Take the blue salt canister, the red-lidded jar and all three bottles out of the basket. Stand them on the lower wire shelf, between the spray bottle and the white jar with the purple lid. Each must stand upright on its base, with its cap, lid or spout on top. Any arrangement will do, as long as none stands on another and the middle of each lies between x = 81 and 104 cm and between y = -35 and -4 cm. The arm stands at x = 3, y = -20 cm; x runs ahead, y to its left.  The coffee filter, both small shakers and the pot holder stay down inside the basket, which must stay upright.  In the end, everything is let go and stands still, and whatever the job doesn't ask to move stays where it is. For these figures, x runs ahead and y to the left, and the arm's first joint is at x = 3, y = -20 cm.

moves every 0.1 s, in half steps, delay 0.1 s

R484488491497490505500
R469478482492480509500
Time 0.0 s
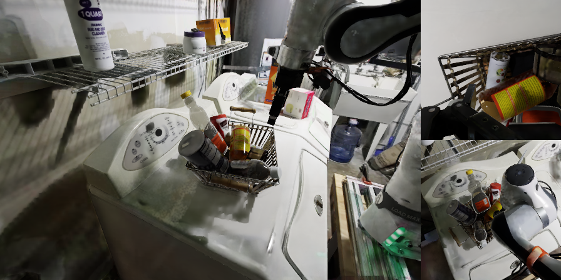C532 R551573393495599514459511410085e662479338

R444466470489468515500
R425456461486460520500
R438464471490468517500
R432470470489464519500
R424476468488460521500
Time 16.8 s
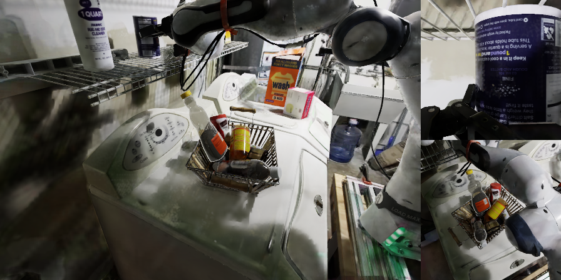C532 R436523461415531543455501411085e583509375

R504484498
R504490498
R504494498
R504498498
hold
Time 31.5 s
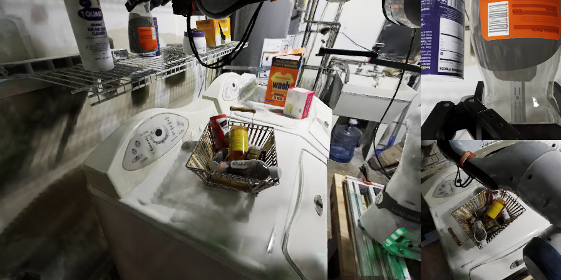C532 R442502426423549541454501411067e599491364

R414498529
R427514522504496500490
R440524512504494500490
R451530504504494500490
R464530498503494499490
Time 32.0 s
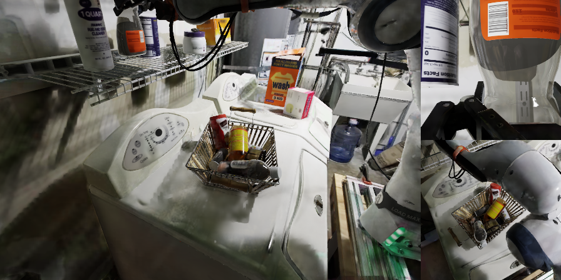C532 R431506432423549541453500412067e587501368

R473524494503494499490
R479518492504494500490
R483510490503494502490
R484508491505494503490
R485512489505494503490
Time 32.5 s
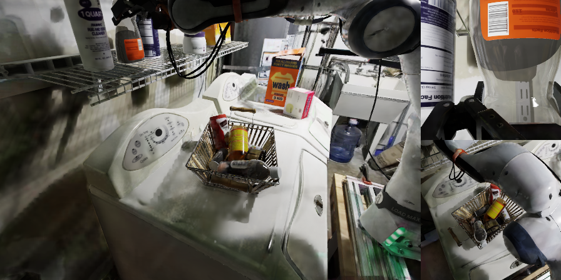C532 R429512433424550541453500412067e585504369

R487518490503494502490
R489522491503494502490
R491522492503494499490
R492522491
R492524491
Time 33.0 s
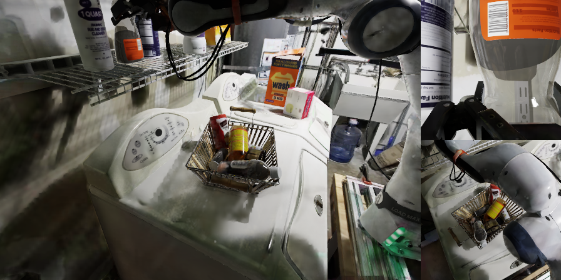C532 R428512433422548541453500412067e585504369

R492524491
R492524491
R492524491
R492522491
R493522492
R495522493
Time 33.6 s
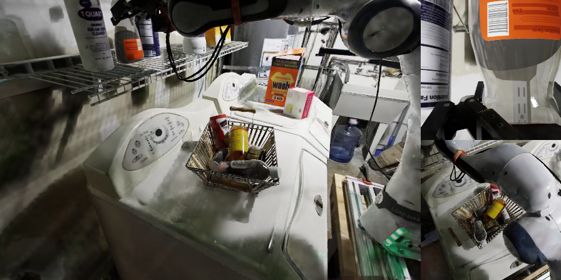C532 R428512433422547540455501411067e585504369

R495522493
R495522493
R495522493
R495522493
R495522493
